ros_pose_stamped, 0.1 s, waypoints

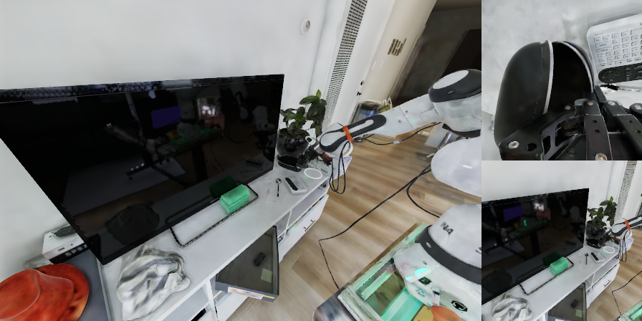R 632 -140 93, 33 39 -86, -81 58 -5, 4. Camera 49 577 684, 74 -40 -54, -47 -88 2
pose: {position: {x: 0.6324, y: -0.1395, z: 0.0928}, orientation: {x: -0.445, y: 0.856, z: 0.100, w: 0.244}}
gripper: {position: 0.0042}

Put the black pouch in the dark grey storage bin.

pose: {position: {x: 0.5813, y: -0.1322, z: 0.1344}, orientation: {x: -0.397, y: 0.892, z: 0.084, w: 0.199}}
gripper: {position: 0.0000}
